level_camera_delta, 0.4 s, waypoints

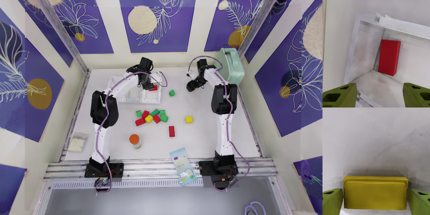R 218 833 659, -19 94 27, 82 0 57, 62. L -82 736 624, 19 84 50, 21 46 -86, 43. Camera 853, -1 86 51, 100 1 0

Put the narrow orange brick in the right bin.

R498428499501499499490 L474473420486495487505
